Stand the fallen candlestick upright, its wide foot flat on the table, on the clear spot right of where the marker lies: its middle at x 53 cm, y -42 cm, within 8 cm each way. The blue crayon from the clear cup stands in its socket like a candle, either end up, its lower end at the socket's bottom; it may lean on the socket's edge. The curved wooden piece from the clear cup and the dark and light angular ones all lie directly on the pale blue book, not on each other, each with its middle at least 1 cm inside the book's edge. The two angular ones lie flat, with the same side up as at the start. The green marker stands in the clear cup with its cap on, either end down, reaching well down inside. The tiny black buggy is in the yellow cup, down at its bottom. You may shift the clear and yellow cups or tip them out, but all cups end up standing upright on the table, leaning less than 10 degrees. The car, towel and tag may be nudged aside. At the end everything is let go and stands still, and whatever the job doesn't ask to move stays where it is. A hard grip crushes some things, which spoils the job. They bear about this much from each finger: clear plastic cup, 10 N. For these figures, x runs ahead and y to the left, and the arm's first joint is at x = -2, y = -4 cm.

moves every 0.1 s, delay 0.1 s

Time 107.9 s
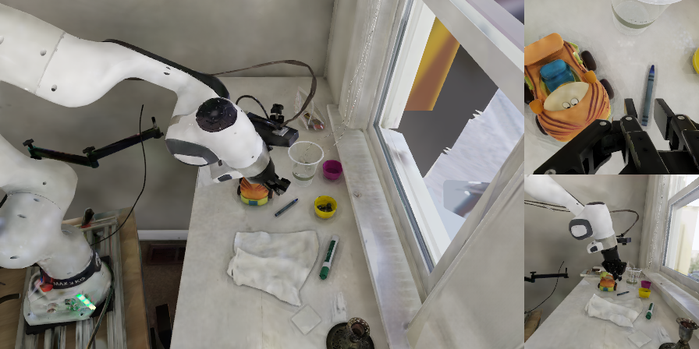C545 R510666399533588533576496435025e381560371

R511512489506513501500
R509505494504508499500
R508501496503505499500
R507500496502504498500
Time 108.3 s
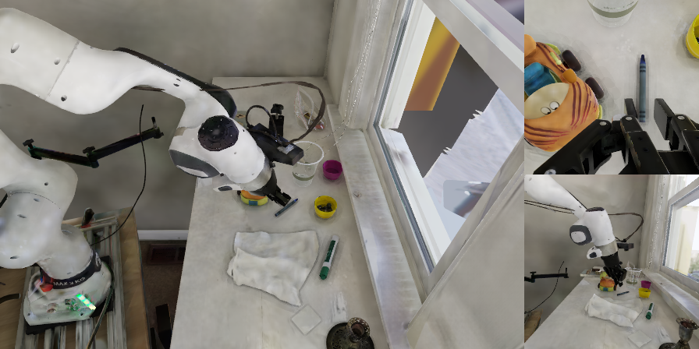C545 R511669397534588534571501429025e384560371

R507500496502504498500
R507500496502504498500
R506501497501503499500
R504502498
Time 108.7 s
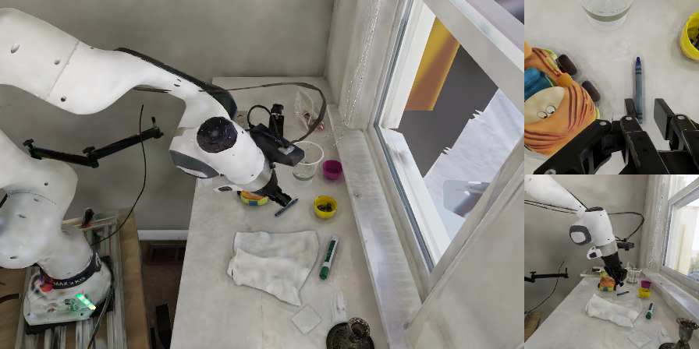C545 R512668396536587534568501427025e385560371

R502502500
R502501501
R501499502
R501499502
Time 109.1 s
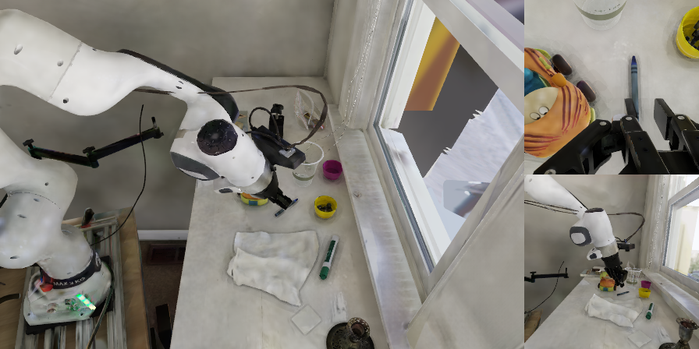C545 R513669396536587534568501427025e385560371

R501498502
R501498501
hold
hold
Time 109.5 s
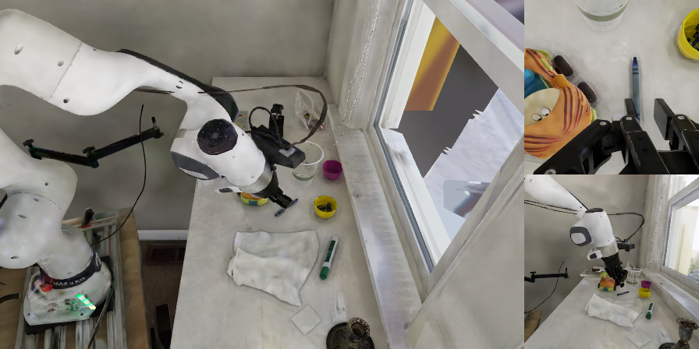C545 R513669396536587534568501427025e386560371

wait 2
R500503501
R501506502
R501507502
R502509502
R503510502
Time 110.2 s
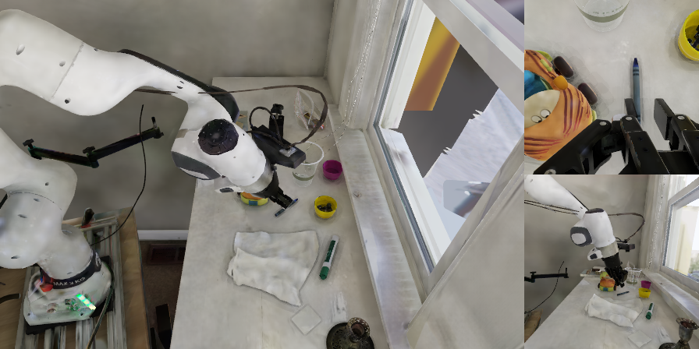C545 R513670397536587534568501427025e387560371

R504510502500501499500
R504511503
R504511503
R504511503
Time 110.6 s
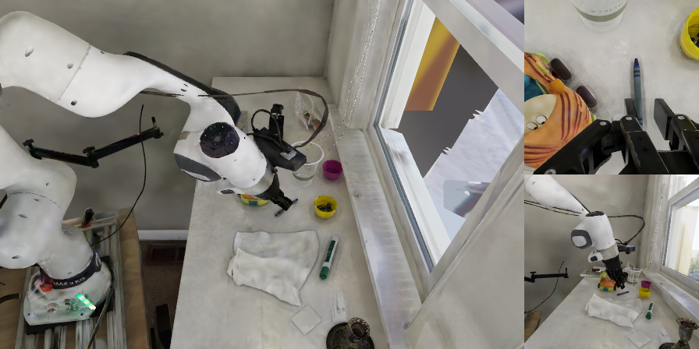C545 R514672398536587534567501425025e389561371

R504511502
R504511502
R505510502499499499500
R505510502
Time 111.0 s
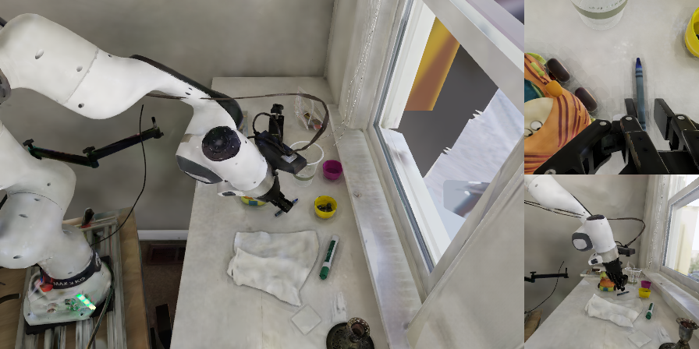C545 R514675398536587534566501425025e391561371

R504511503
R504510503
R503511502500499499500
R503511502
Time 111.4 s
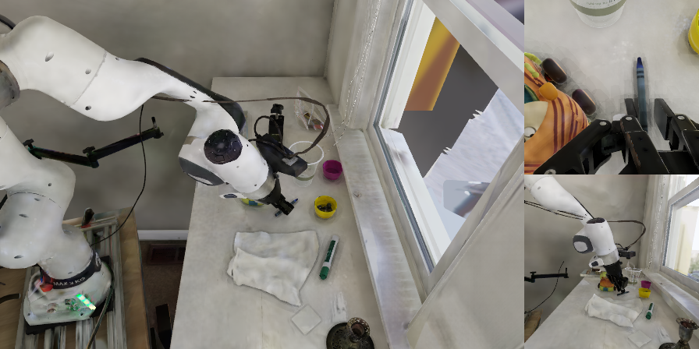C545 R515678399536587533566502425025e394561371

R503510501
R503510501
R502510501
R502508501
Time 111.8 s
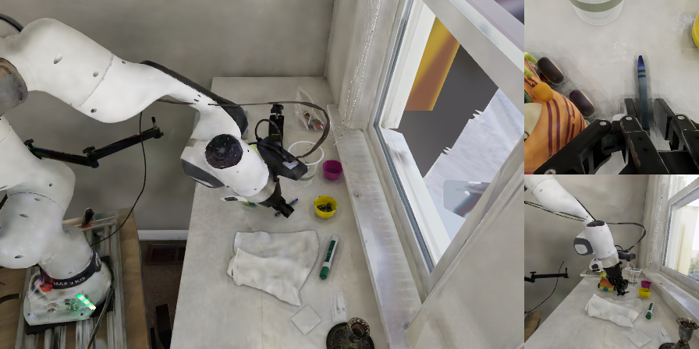C545 R515680399537587534565502424025e395562371

R500500500500500500500
hold
hold
hold
R500500500500500500475
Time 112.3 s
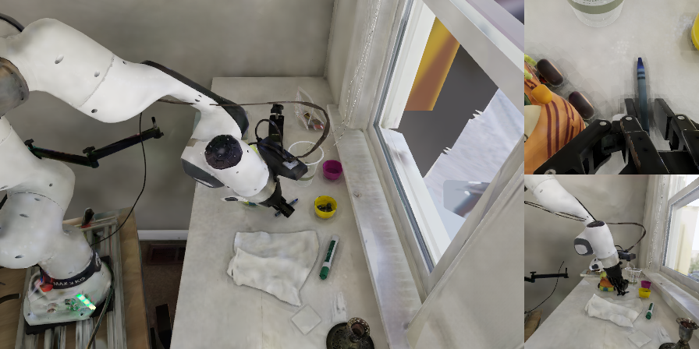C545 R516680399537586534565502424025e396562371

R500500500500500500475
R500500500500500500479
R500500500500500500488
R500500500500500500495
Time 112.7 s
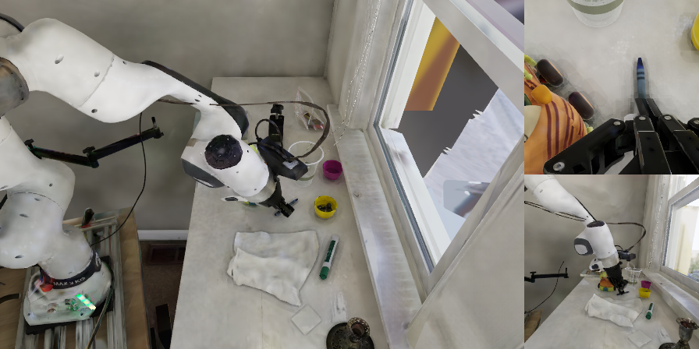C545 R516680399537586534565502424006e396562371

R500500500500500500495
R500493500500500500495
R500486499
R500466499
R498448498
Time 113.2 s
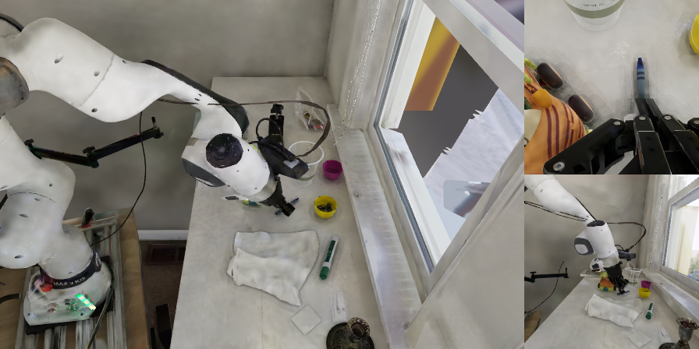C545 R517677399538586534565501424006e394561371

R497440491494496501495
R496439483488494502495
R499454466477489504495
R503468453469485506495
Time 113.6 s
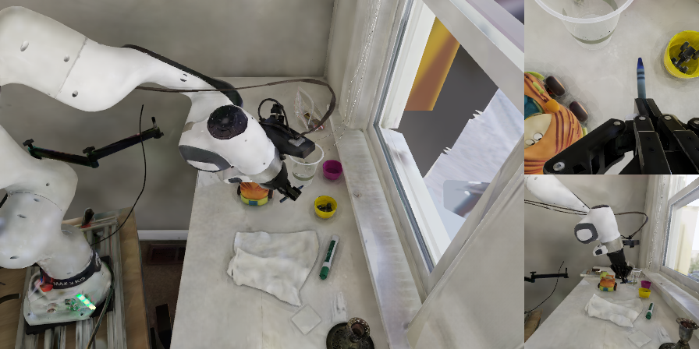C545 R518661396536589527569494428006e388561371

R510478435463478509495
R517481422460472511495
R523481413461467513495
R528481409464463514495
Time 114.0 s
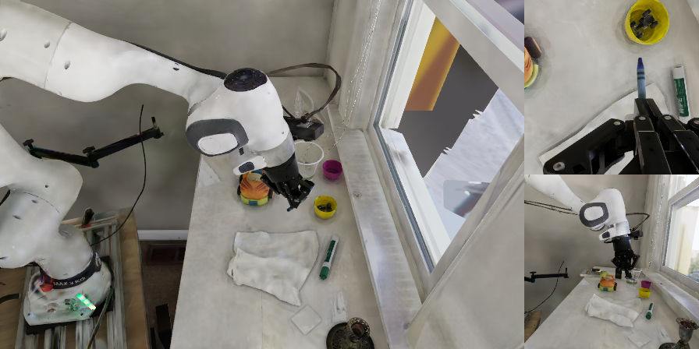C545 R521654378529596501582475449006e387561371

R530481408465461515495
R531481407465461516495
R530480407460462518495
R530479407455464519495
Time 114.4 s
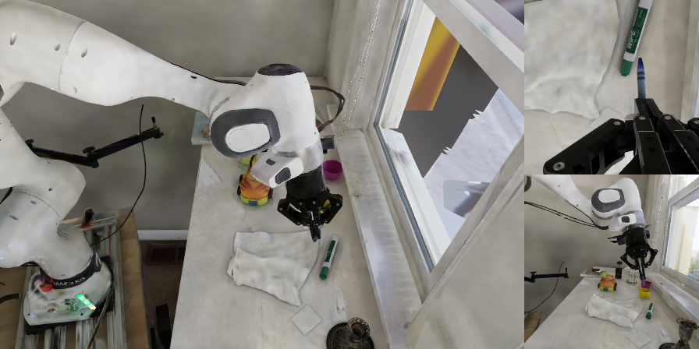C545 R531647348524592470597474498006e398562368

R528480414451471518495
R526481420450478516495
R523483432456486510495
R520485441462492503495
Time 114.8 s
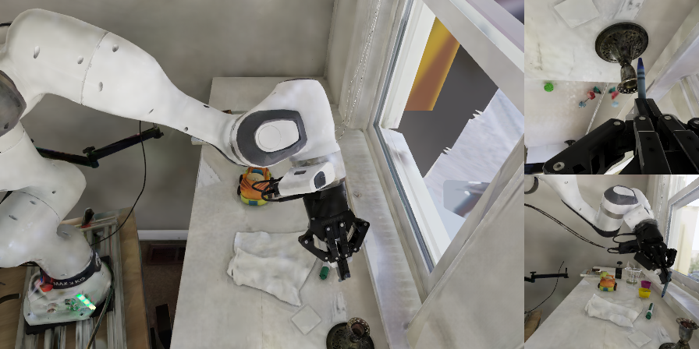C545 R539641323526570434595494530006e406564365

R516494457472496500495
R511502469480498499495
R507511484488499500495
R505516493493500500495
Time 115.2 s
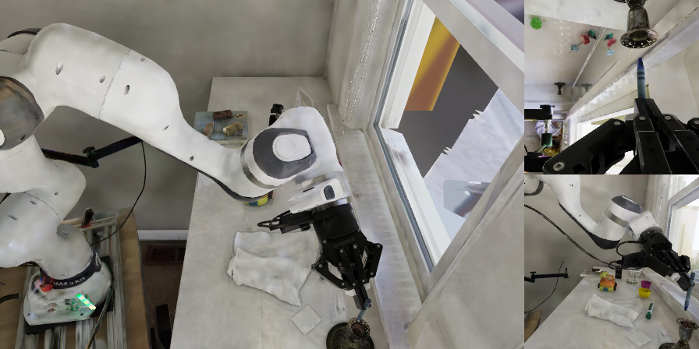C545 R543641311529553420594498534006e411566363

R502513498496500501495
R501507500496499501495
R500501500496499502495
R500499500497499502495
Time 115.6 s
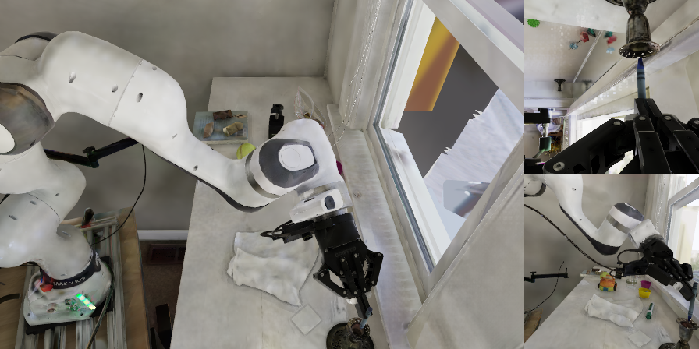C545 R544645311529552420594498533006e414567363

R499499500497499502495
R499499500497499502495
R498502501497499502495
R497506503
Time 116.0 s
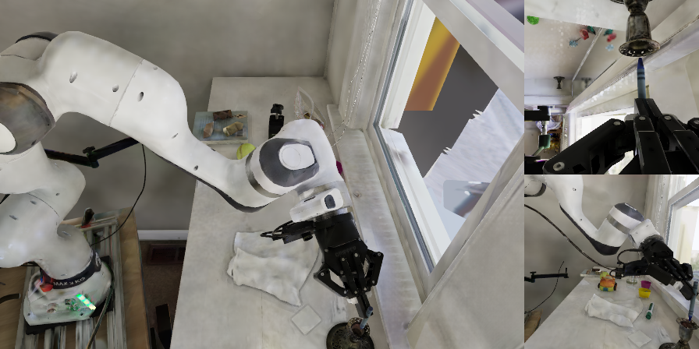C545 R544644311529550419594499534006e414567363

R497512502
R497516501
R497519500
R497520500
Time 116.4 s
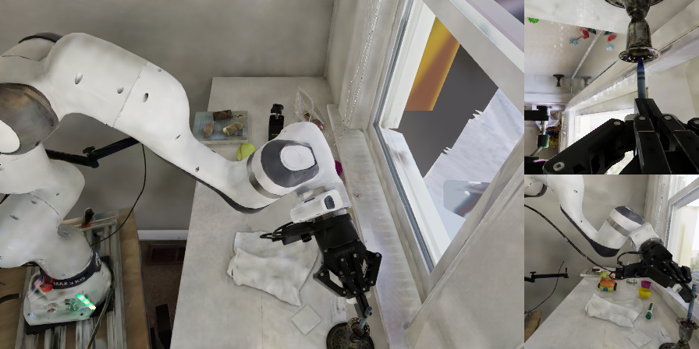C545 R544647312529550418594501534006e415568363

R497518500
R498517501
R498512501
R498507501
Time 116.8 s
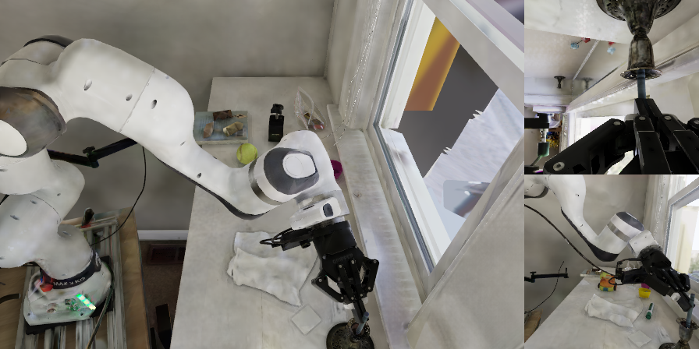C545 R544652311529550418594501534006e417568363

R498504501
R498502501
R498502501
R498502500
R498502500
R498502501
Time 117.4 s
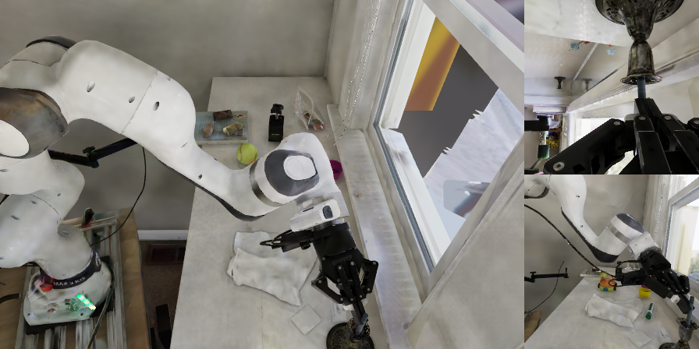C545 R544652311529549418594501533006e417569363

R498501501
hold
hold
hold
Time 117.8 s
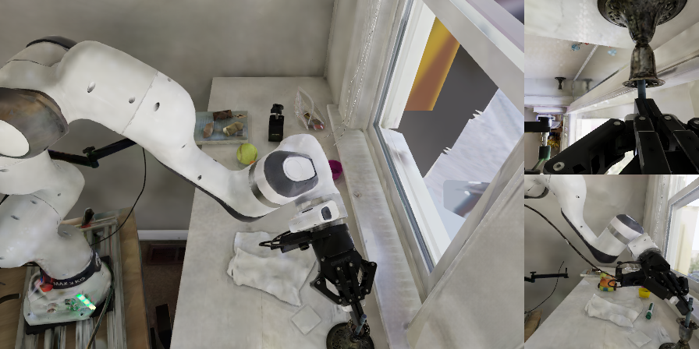C545 R543653311529550418594501533006e417569363

hold
hold
hold
hold
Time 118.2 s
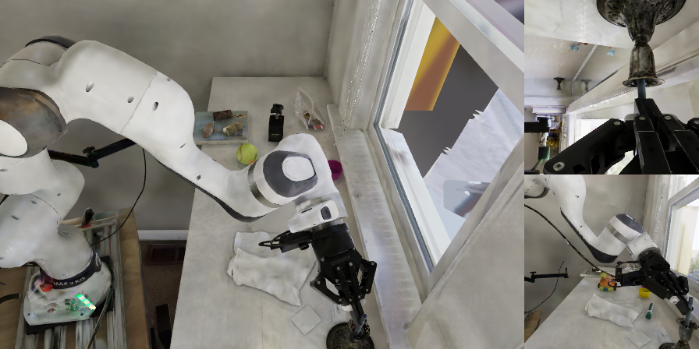C545 R543653312529550418594501534006e417568363

hold
hold
hold
hold
R501500500500500500521
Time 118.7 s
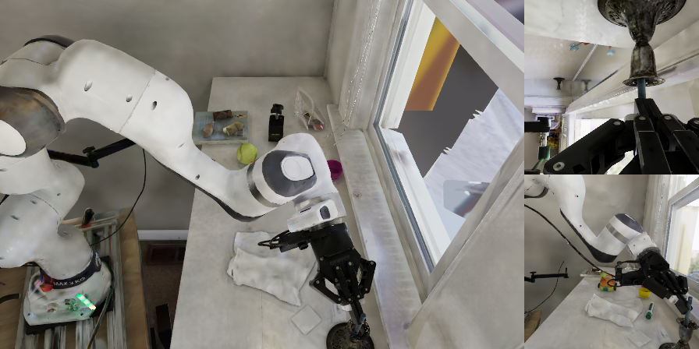C545 R543653312529550418594501534006e416568363

R501500500500500500521
R501500500500500500520
R501500500500500500511
R499496505
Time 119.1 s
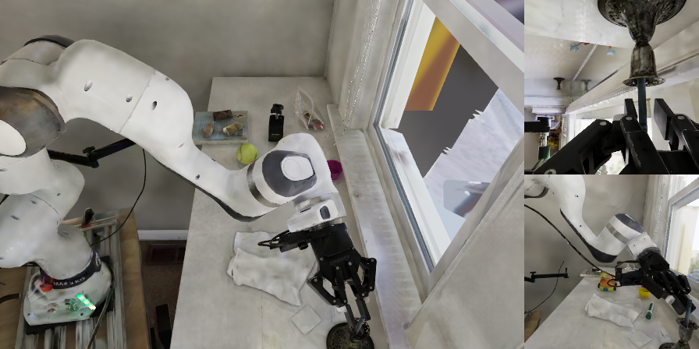C545 R543653312529550418594501534027e416568363

R498492510
R494483521
R490476530
R485467537501501500500
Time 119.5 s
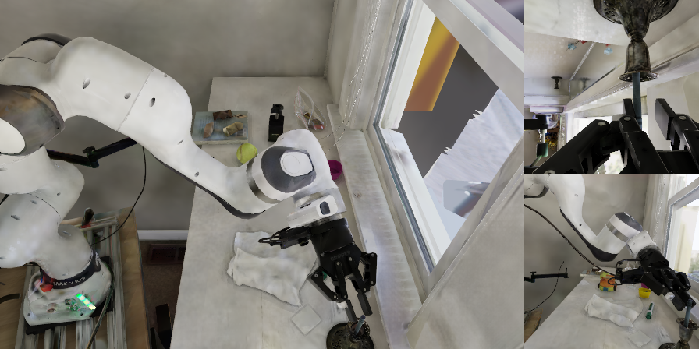C545 R544649315532549419593499536027e414567364

R481460539502502501500
R481466534510503499509
R482474528517503498509
R485490524530504494506
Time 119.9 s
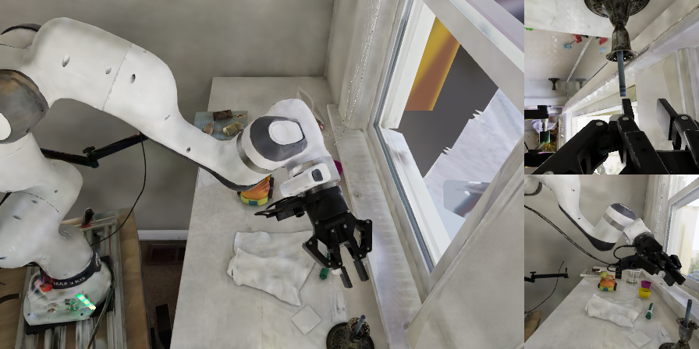C545 R541639326533554422594492534036e407564366

R489503523540504491500
R492514522548506489500
R493520521552508490500
R494526523554510492500
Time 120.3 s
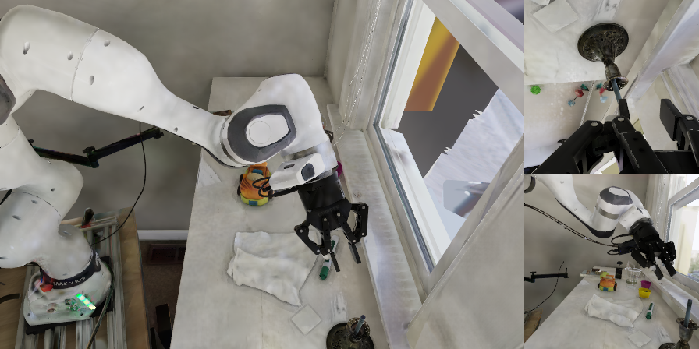C545 R538641333535580451594471519036e400562366

R496530525554511494500
R497535528554512498500
R499538529554512501500
R501543529553512505500
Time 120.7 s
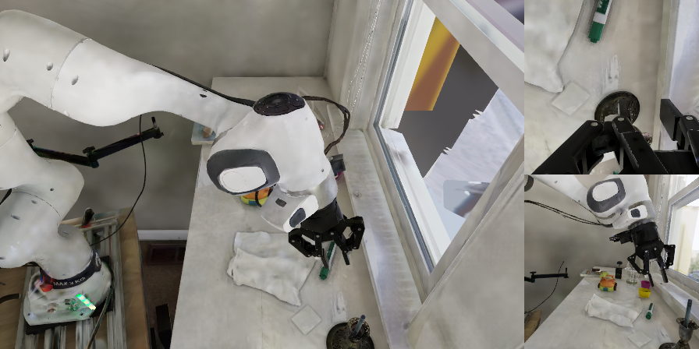C545 R536649340534594497593466487036e400563364

R502548530553511509500
R506545528546508511500
R510540526540506511500
R513529521530503508500
